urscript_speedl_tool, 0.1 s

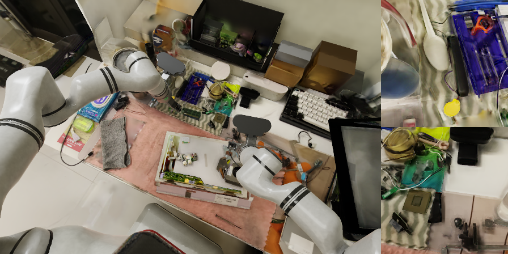R 177 713 226, 9 90 43, 98 0 -22, 36. L -63 713 382, 16 96 21, 81 -1 -58, 34. Camera 752, 0 92 38, 100 0 0

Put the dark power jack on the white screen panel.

speedl(in_tool([0.006, 0.011, 0.006, 0.00, 0.00, 0.00]), a=5) # right
rq_move(106) # right
speedl(in_tool([0.003, -0.021, 0.013, 0.00, 0.00, 0.00]), a=5) # left
rq_move(116) # left
